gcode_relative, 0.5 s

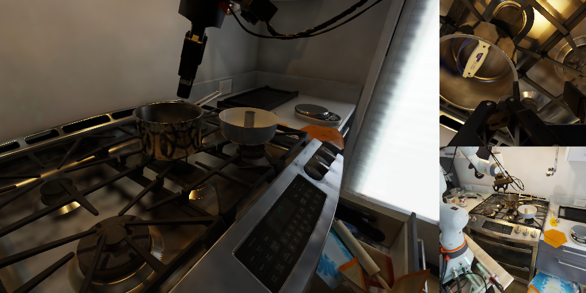R 559 232 235, 21 17 -96, -85 51 -9, 55. Camera 163 409 333, 74 -49 -45, -53 -85 4

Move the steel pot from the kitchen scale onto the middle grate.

G91 G1 X0.5 Y0.0 Z0.4 A0.0 B0.0 C0.0 S55.1
